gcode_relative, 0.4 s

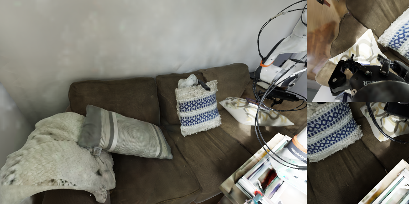R 292 -401 485, 9 -17 -98, 88 47 0, 87. Camera 56 706 986, 71 -43 -56, -50 -87 4

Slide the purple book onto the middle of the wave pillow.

M2
